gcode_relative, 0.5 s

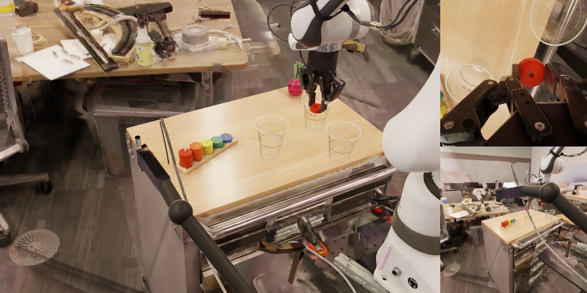R 460 -54 191, -2 0 -100, -94 -33 2, 36. Camera -492 669 913, 73 -34 -59, -42 -91 0

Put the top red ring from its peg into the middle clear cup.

G91 G1 X-14.7 Y-44.4 Z-17.4 A0.1 B-0.5 C-0.3 S25.9
